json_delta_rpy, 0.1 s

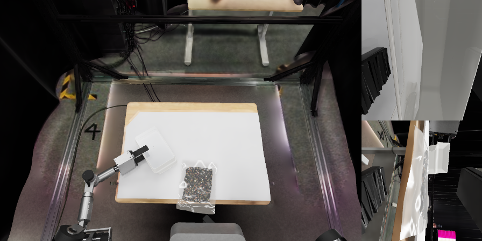R 176 -57 11, 71 70 -10, 8 7 99, 68. L 504 253 64, 57 -82 -10, 6 -7 100, 72. Camera 56 42 1292, 46 2 -89, 1 -100 -2

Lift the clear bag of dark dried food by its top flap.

{"right": {"grip": 0.95}, "left": {"position": {"x": 0.2, "y": 0.1, "z": 0.5}, "grip": 1.00}}
